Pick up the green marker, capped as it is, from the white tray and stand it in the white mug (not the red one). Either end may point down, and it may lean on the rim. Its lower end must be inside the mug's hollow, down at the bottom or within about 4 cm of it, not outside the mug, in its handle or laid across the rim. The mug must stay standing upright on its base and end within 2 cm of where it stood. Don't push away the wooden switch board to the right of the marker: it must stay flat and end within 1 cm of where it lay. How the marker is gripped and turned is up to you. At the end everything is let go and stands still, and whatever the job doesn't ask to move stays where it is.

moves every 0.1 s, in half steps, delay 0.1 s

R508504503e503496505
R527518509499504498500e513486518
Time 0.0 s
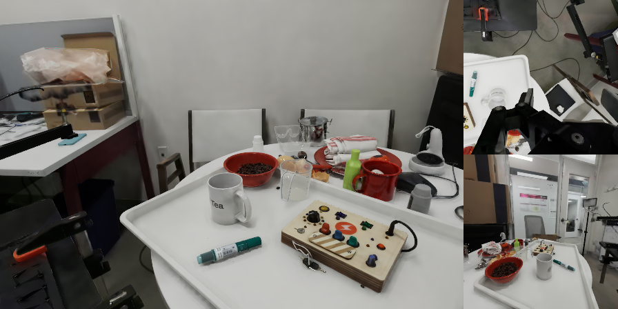C523 R428474380482596522439472574087e383409260

R559542521497510499500e527472538
R596572530496516497500e546456564
R631604533492520497500e566442592
R656634530488524494500e587436618
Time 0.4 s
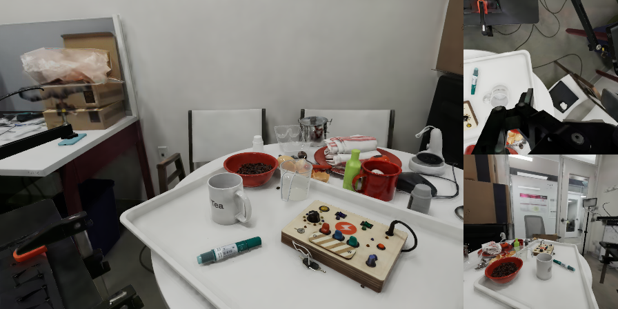C523 R436480383484596523442472577087e386406264

R672662522486524493500e607436640
R677688509485524492500e625446655
R675710490482522491500e642460663
R664724468482520491500e655480668
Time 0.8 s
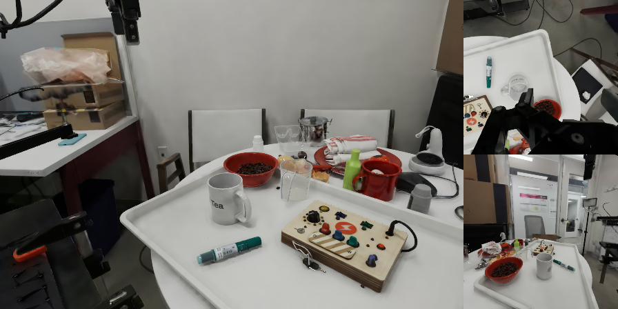C523 R463507384492598519454480586087e403398284

R649732449481516489500e662502664
R628734430481514489500e664522659
R604726415482510491500e661542647
R580712407483506493500e653558631
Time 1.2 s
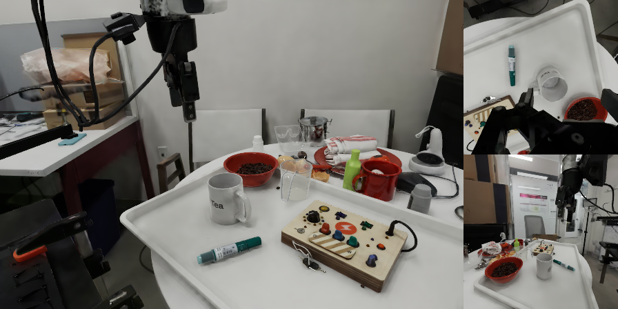C523 R481537376498599511461489591087e422397303

R558692404485502492500e642570612
R541666410488500493500e625574591
R524638420491500495500e604570570
R514604436494500496500e580560551
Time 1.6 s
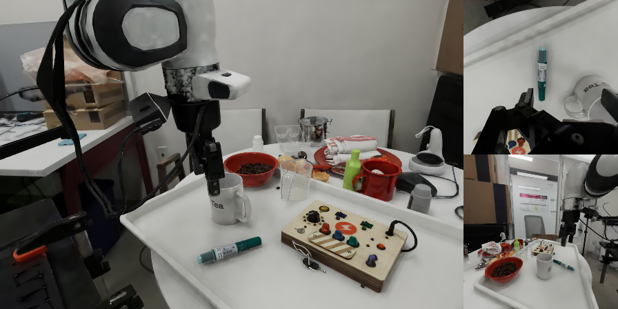C523 R489568359502600502463499593087e443407321

R509566458e553542532
R508534480e529524515
R511510495
R512498501
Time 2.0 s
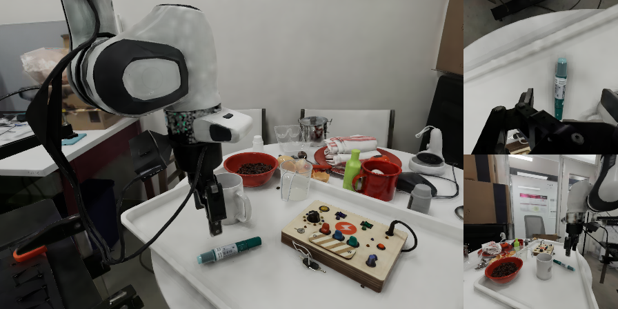C523 R488577354502600500463501593087e450412326

R514494502
R513494500
R512494501
R511496499
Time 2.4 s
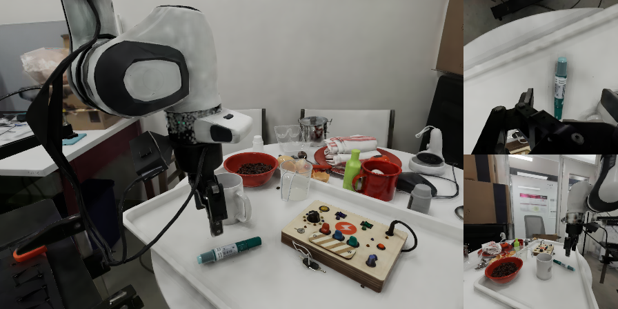C523 R489577354503600501462500593087e451413326

R506496499
hold
hold
hold
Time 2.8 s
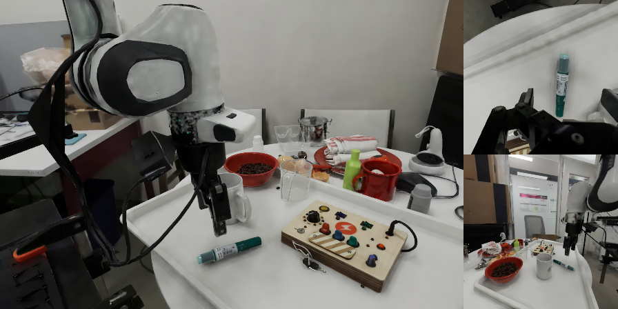C523 R490577354503600501462500593087e451413326

hold
hold
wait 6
R493520503500502500484
R489542505500502500484
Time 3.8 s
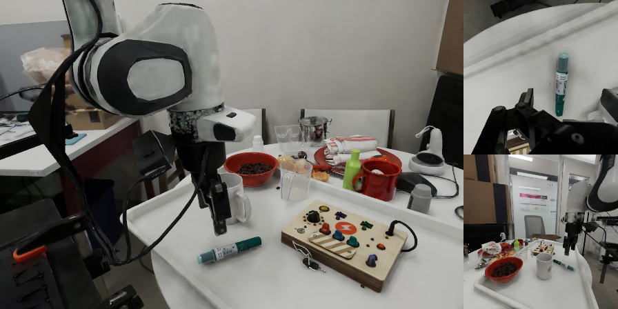C523 R490576354504600501463500593086e451413326

R489566505500502500471
R490582502500502500481
R496582502498502501484
R502578504498502501484
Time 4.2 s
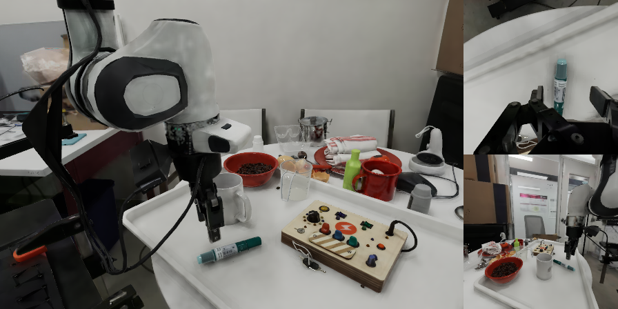C523 R488583354503600502463500593055e455417330

R507568506500502500493
R510558506500502500494
R509550505
R510544502
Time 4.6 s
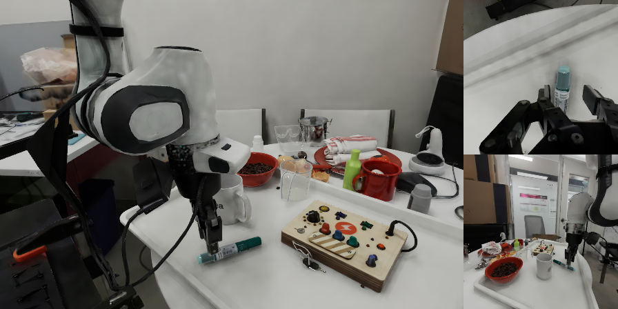C523 R488589355503600501464500593048e459423333

R510536502
R507536501
R507536501
R506536499
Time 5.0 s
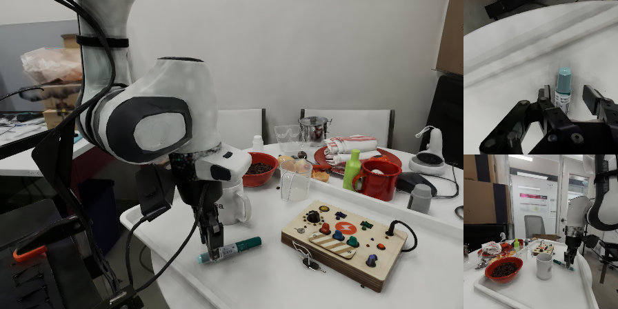C523 R488593355503600501464500593048e461426335

R506532499
R506528499
R506522499
R506520499
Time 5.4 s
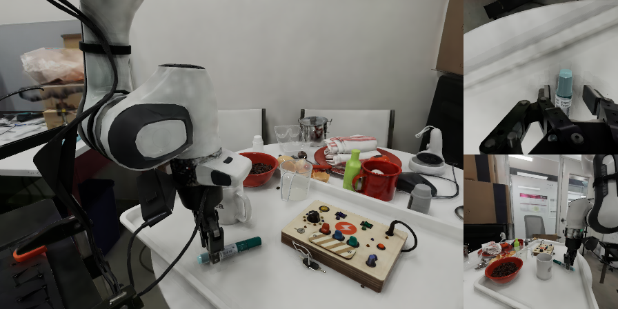C523 R488595355503600501464500593048e462428336

R506518499
R506516499
R505516497
R504512498
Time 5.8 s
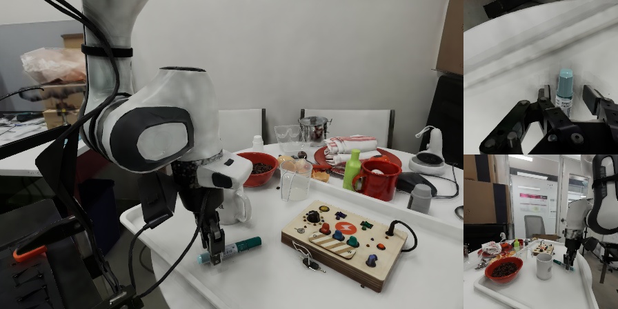C523 R488596355503600501464500593048e463429337

R504508498
hold
hold
R500496500
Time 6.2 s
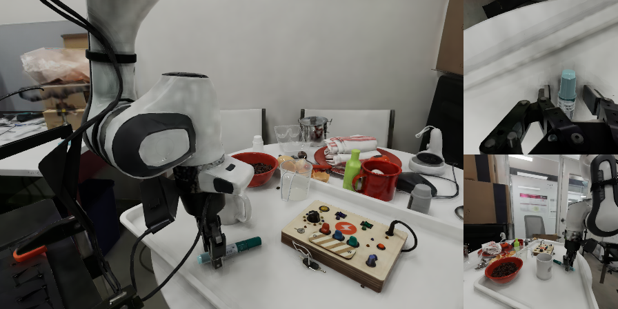C523 R489598355503600501465500594048e464431337

R500496500
R499496498
R499496498
R499496498
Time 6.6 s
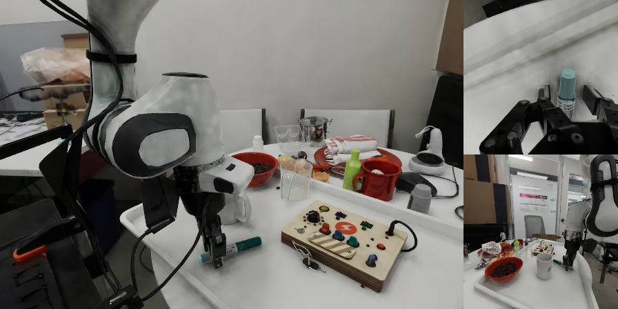C523 R489598355503600501465500594048e464431337

R499496498
R499496498
R499496498
R499496498500500500460
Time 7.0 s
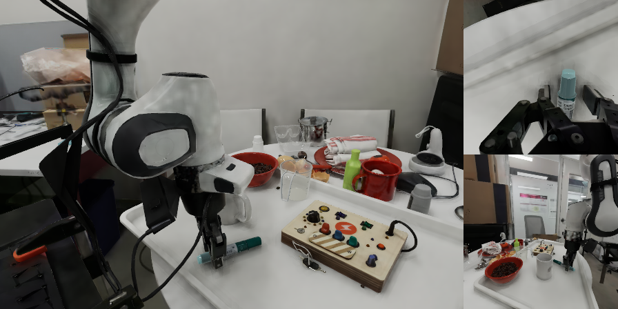C523 R489598355503600501464500593048e464431337

R499496498500500500460
R499496498500500500460
R499496498500500500465
R499496498500500500474
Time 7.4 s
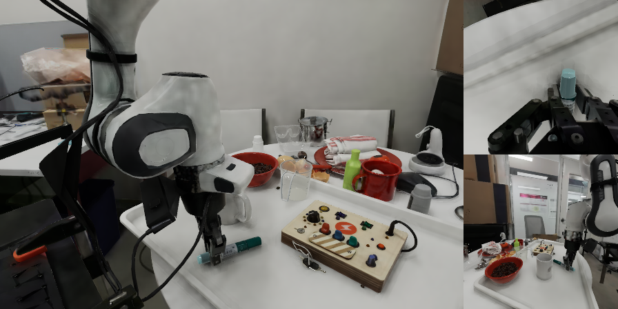C523 R489597355503600501464500593023e464431337

R499496498500500500478
R497498499500500500478
R499498498500500500478
hold
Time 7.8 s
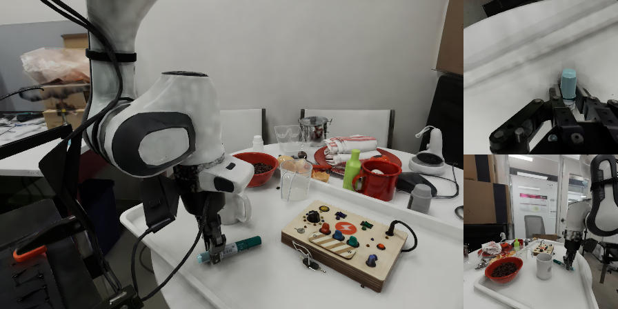C523 R489597355503600502464500593022e464430336

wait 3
R499480503499504507490
R497460504500506513490
R494436510499512525490
R493414514498516534490
R495402518499518540490
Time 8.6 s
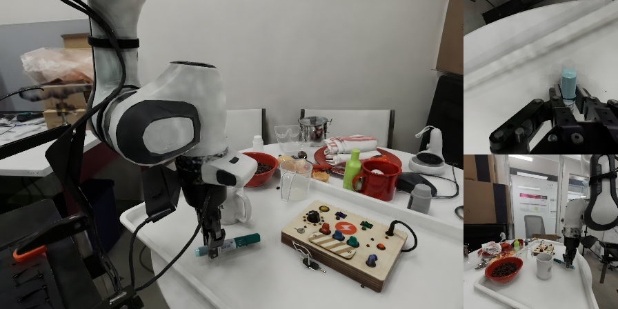C523 R488593356496600501468497595022e463426331

R501396521500518542490
R501400526500518542490
R499406529498518543490
R494410538499518545490
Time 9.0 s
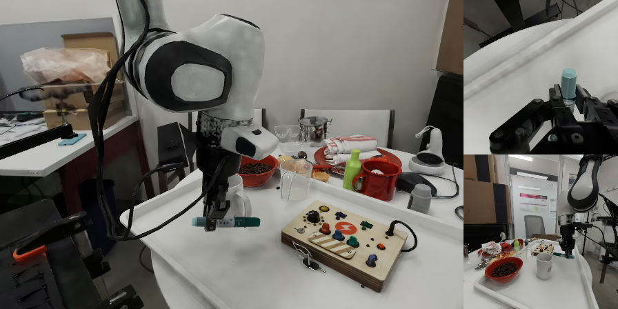C523 R488578358476597503478492597022e461416317

R493414545499518545490
R494416552500520547490
R495420555500520547490
R496424562499522549490
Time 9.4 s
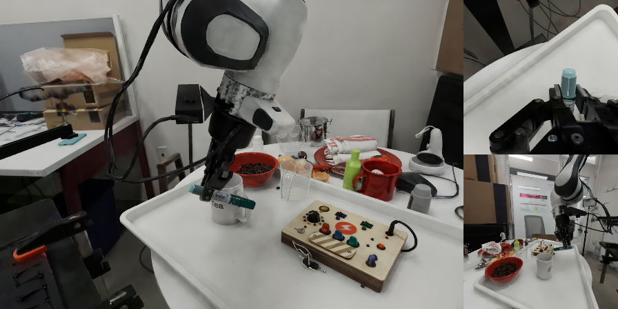C523 R486564363456590506489489599022e458412312

R496430566499524549490
R498440574498526552490
R498452579496526553490
R499466582495526554490
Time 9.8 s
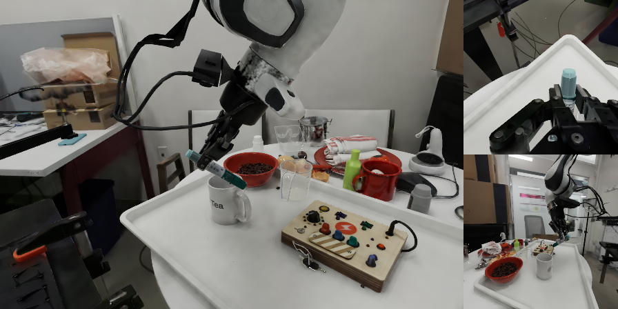C523 R484550372436576513504486599022e461415312

R501476581494526556490
R504484582494526556490
R508490576493524554490
R511498559494518543490
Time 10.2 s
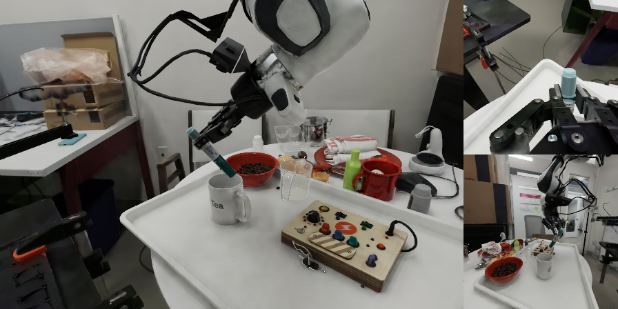C523 R483545382421558521518488598022e469422313

R512500552494516538490
R509500547492514535490
R507498543491514533490
R507500539492512530490
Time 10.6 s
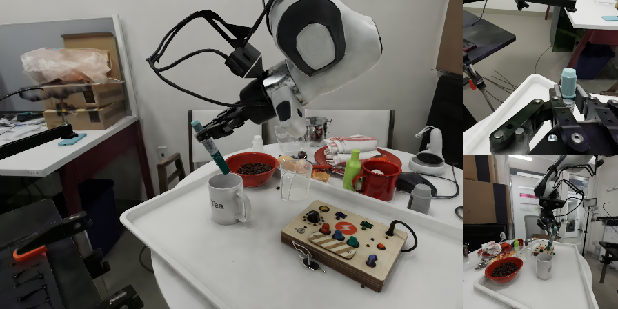C523 R484544387416547527525491596022e475429313

R507504532491510524490
R507504528491508524490
R507504528491508524490
R507504528491508524490
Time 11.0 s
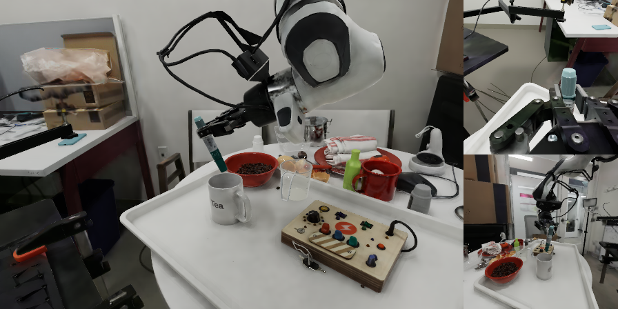C523 R484543391413540530530493595022e478433314

R506506526491508524490
R505508520492506520490
R504508513492504515490
R502508510492502511490
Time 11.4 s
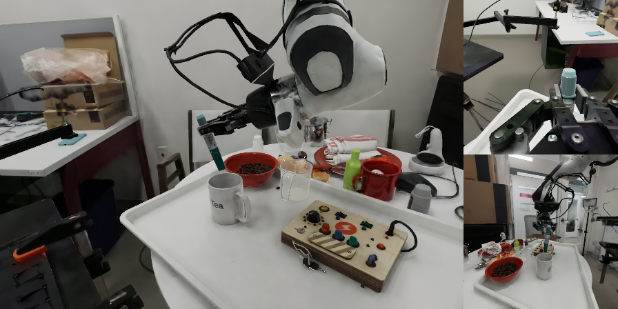C523 R485543393412534533533495594022e480437314

R502506508492502511490
R502504508491502509490
R501506506491502509490
R503506505493500508490
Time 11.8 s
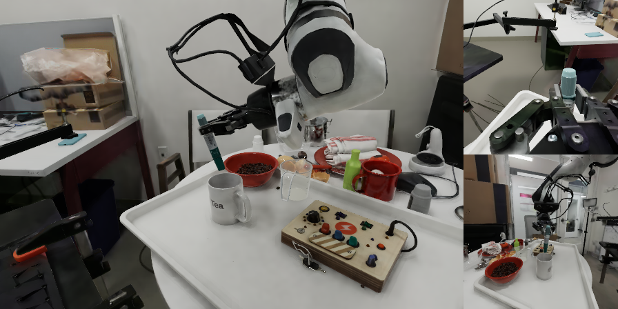C523 R485543394411533533534497594022e481438314

R502506504494500507490
R501506502
R500506500
hold
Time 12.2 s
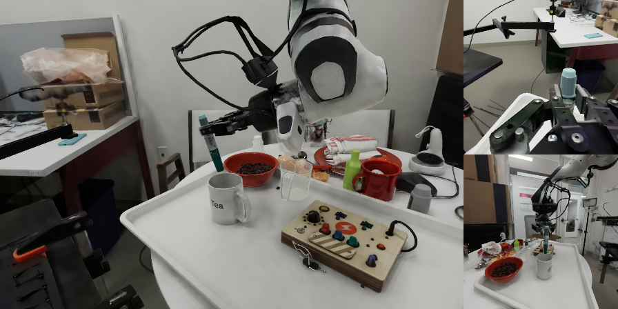C523 R485544395410530533535500594022e482440314

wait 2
R498498496
R498500496
R497500495
R498500496
R498500496
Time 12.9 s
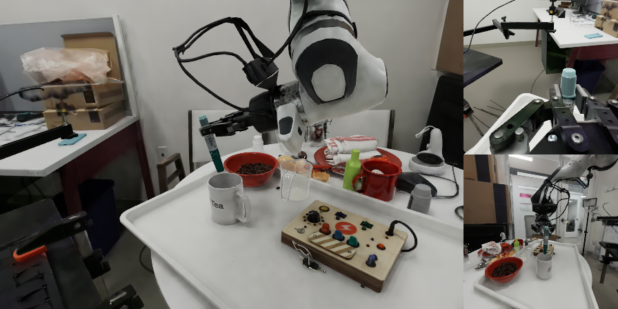C523 R485544395410530533534500594022e482441314

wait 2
R501516497
R505534496
R509562496498500496490
R513588496
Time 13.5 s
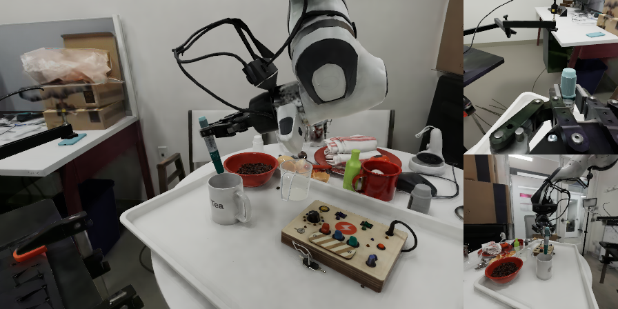C523 R485545394410531531533501594022e483442314

R518600500
R518600505
R519592507
R515568508505502497490
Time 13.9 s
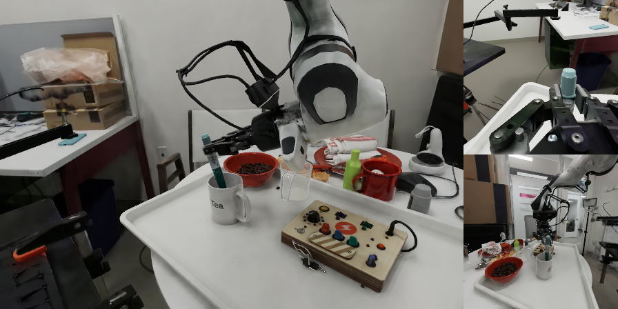C523 R486555392410531531533503594022e485447316

R515558508505502497490
R515550508505500496490
R516550506505500496490
R513548505505500496490
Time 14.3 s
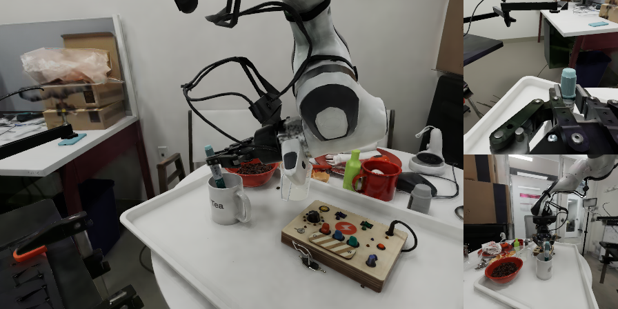C523 R487561392410531531533503594022e487453317

R512544506505500496490
R509542505505502496490
R509542505505502496490
R508542503505502496490
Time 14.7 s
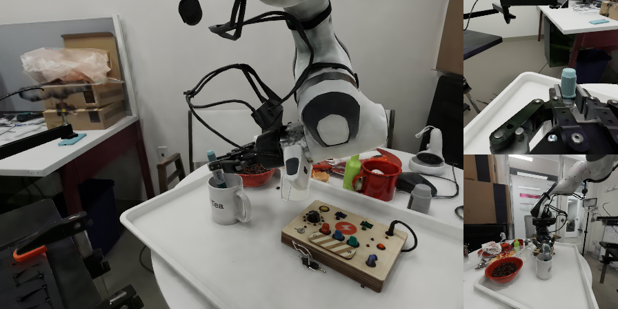C523 R488564392410531531533503594022e487456317

R508540503505500497490
R507536506505500497490
R507532506505500497490
R504526505505500497490
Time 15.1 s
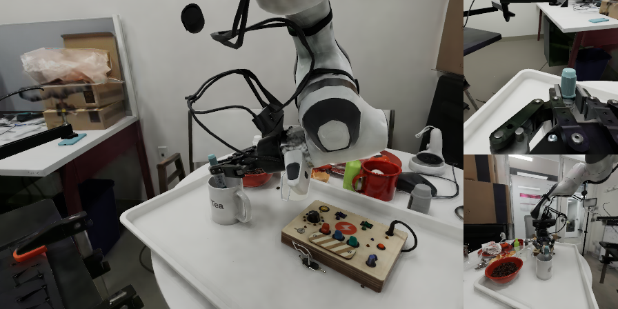C523 R488567392410531531534503594022e488458317

R504524503
R504522503
R504522503
R504520503
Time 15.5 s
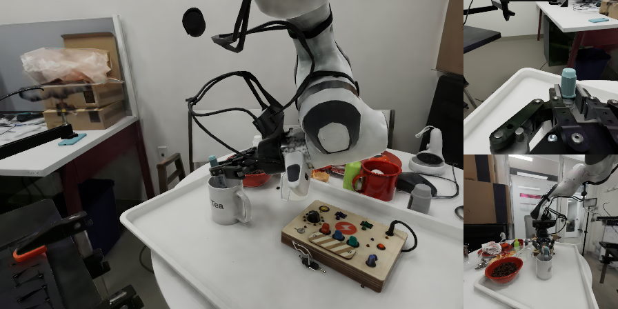C523 R488567392410531531533502594022e488459317

R502516504
R502510504
R502504504
hold
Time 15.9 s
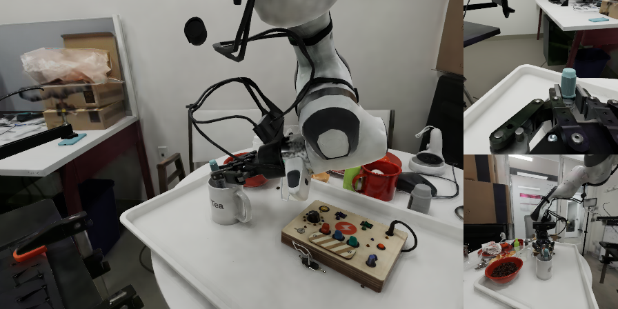C523 R489570393410531532533500594022e488461318

R503496501
R500496500
R500496500
R497496499
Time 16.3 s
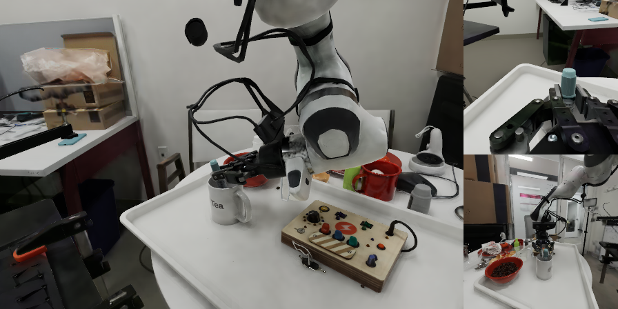C523 R489570393411532532533500594022e488461318

R497496499
R497496499
R497496499
R497496499
R497496499500502500518
R497496499500502500518
R497496499500502500518
R497496499500502500510
